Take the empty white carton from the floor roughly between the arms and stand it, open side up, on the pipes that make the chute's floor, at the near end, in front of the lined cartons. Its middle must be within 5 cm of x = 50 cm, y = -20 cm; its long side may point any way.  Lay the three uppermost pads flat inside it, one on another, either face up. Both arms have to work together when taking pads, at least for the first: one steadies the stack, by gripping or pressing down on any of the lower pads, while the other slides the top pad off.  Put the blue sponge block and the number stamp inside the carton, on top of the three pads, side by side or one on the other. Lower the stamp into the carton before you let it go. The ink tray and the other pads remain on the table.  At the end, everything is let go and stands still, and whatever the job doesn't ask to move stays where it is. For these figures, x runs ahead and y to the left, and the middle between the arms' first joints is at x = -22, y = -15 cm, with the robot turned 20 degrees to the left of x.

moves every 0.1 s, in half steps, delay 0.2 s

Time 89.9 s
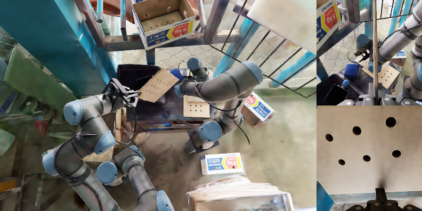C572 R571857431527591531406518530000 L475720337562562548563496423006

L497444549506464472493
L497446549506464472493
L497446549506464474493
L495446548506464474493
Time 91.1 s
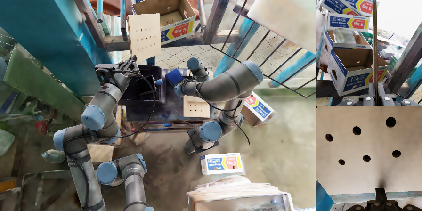C572 R571857431527591531406518530000 L473690364535528590589461477006

L497464536504476482493
L500480520502486490493
L499490511502494496493
hold
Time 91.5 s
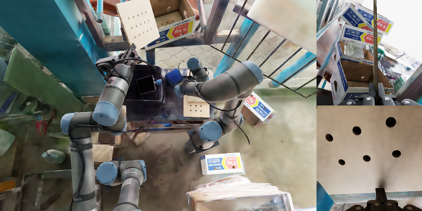C572 R571857431527591531406518530000 L472682371521521595586450492006

hold
hold
hold
L507502514498504499493
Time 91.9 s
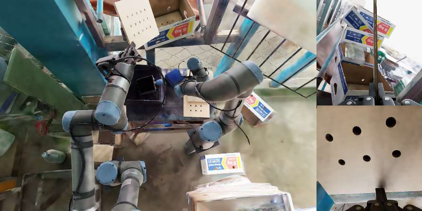C572 R571857431527591531406518530000 L472681372520521596586449493006

L518502552494510495493
L534508606485518489493
L544518657480526482493
L548532687475530477493
L544546699474532475493
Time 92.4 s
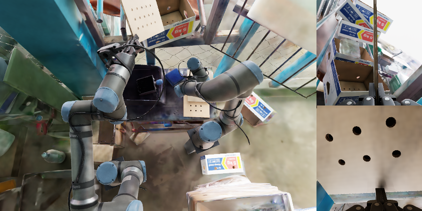C572 R571857431527591531406518530000 L476682384528525593583445489006

L539558692474530475493
L526566671478526476493
L517560634481522480493
L509542586487514485493
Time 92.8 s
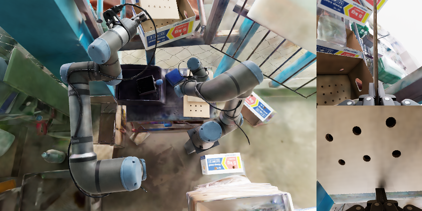C572 R571857431527591531406518530000 L484690419550533580571431484006

L503520537494506493493
L498506510
hold
hold
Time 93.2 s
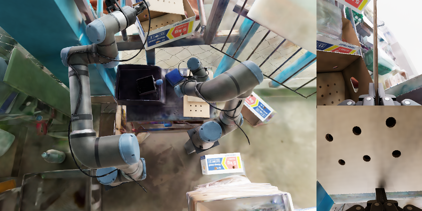C572 R571857431527591531406518530000 L486697433559534574564425484006

hold
L510560516492502503493
L533676533480504510493
L545728536474506514493
L531652519484504510493
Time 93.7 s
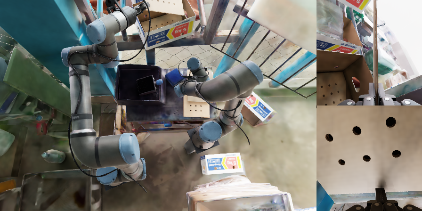C572 R571857431527591531406518530000 L487703435559536572565425485006

L511546505496502505493
hold
hold
hold
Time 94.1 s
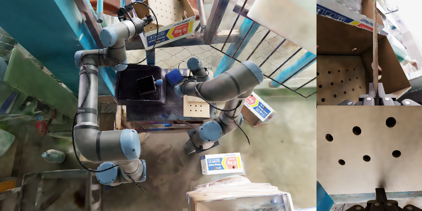C572 R571857431527591531406518530000 L491727438558546567569428491006

hold
L508504502495494497493
L516510503489490495493
L524514505481484493493
L527516504479482493493
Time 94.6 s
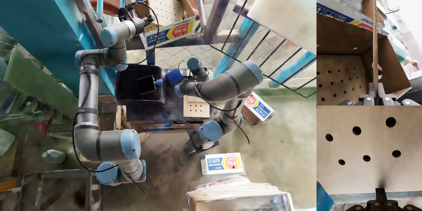C572 R571857431527591531406518530000 L492727438557547568568427493006

L527516504478480494493
L527520504479482493493
L526518506481482493493
L527518504481484493493
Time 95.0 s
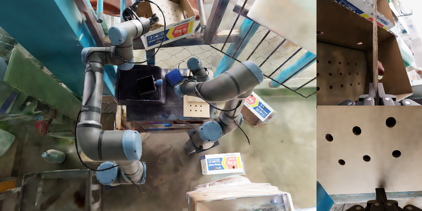C572 R571857431527591531406518530000 L497730439551553567565425510006

L522514504486488496514
L519512502492494498500
L514510502495500502509
L512510503493502506500
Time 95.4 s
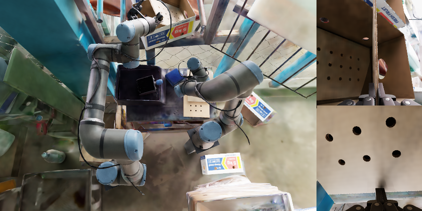C572 R571857431527591531406518530000 L501733440547558566561424523010

L504512502483510512500
L498514499477514520505
L493514497470518526511
L490516498469516528510
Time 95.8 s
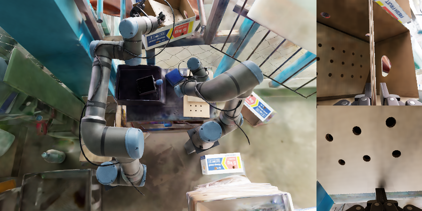C572 R571857431527591531406518530000 L503735440546565560565429527015

L488520497468516527508
L488526497469516525500
L486526496469514523506
L487522494469512523500
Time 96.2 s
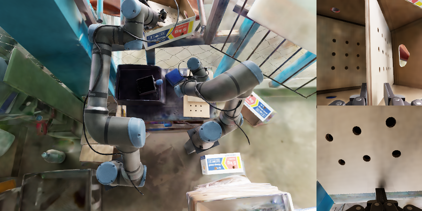C572 R571857431527591531406518530000 L501737439539582541579447531027

L483496494480508515500
L481472493490506508500
L481452493508502497527
L484446492520500494527
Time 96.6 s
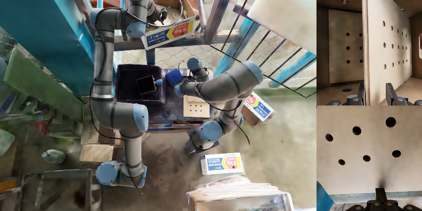C572 R571857431527591531406518530000 L498739438530592525587463533032

L487452490529500489540
L490450489532500488540
L493474492519500491530
L495486496508500497518
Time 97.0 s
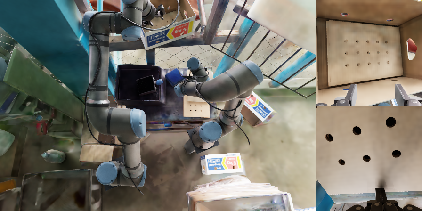C572 R571857431527591531406518530000 L496730437534587536585455527063

L498498499500500500505
hold
L499504502
hold
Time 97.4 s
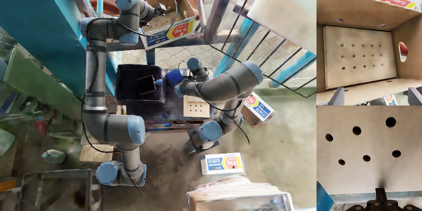C572 R571857431527591531406518530000 L495727436536584541584452524087

hold
R498490499
R498482499
R489468495500500500514
R479462493502500501514
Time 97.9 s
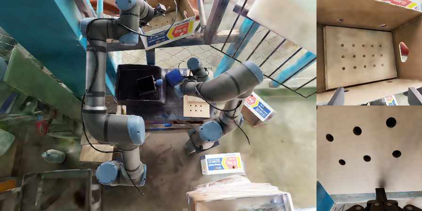C572 R571857431527591531406518529000 L495727436536584541584452524087

R467456489502500501532
R466456488502500501520
R462454487500500500536
R462454487500500500523
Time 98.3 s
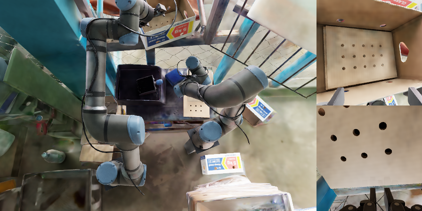C572 R567850429527591531406518529021 L495727436536584541584452524087

R462454487502500501537
R465454486502500501526
R477470492502500501519
R488486497500500500509
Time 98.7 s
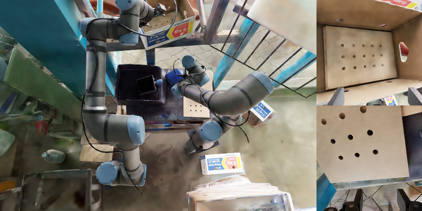C572 R561843427527591531406518529056 L495727436536584541584452524087

R499498502
hold
hold
R464506510498496508500
